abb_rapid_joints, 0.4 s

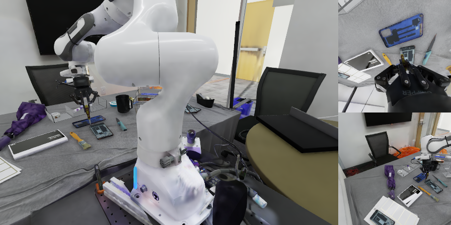R joints -33 50 43 -91 -28 108 -147, 596 29 102, -34 7 -94, -28 -96 3, 18. Camera -315 224 433, 72 -58 -38, -63 -78 0
MoveAbsJ [-33.2,49.5,43.1,-91.2,-27.9,107.7,-147.2], vmax, fine, tool0;
g_MoveTo 17.7;

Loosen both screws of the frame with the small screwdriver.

MoveAbsJ [-35.2,50.2,46.0,-89.9,-28.0,104.0,-148.4], vmax, fine, tool0;
g_MoveTo 0.0;
